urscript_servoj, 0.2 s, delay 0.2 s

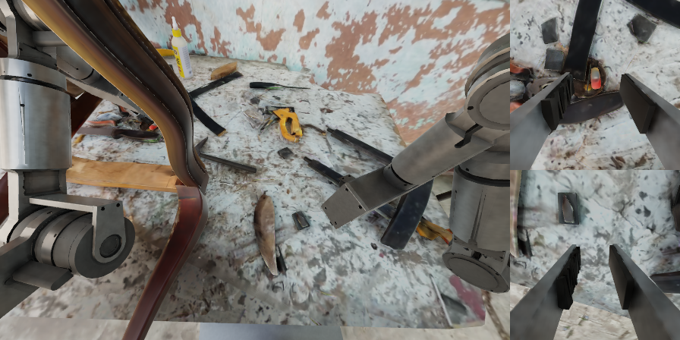R joints 146 -97 -111 -81 13 140 24, 360 -104 107, -1 2 -100, 36 -93 -2, 27. L joints 30 91 -99 -66 11 103 20, 699 407 82, 38 -15 -91, -42 -91 -3, 45. Camera 243 122 482, 53 -10 -84, -5 -100 8
servoj([2.5406, -1.7008, -1.9445, -1.4194, 0.2349, 2.4386, 0.4164]) # right
rq_move(184) # right
servoj([0.5237, 1.5873, -1.7260, -1.1570, 0.1942, 1.8000, 0.3508]) # left
rq_move(137) # left

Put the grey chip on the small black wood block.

halt
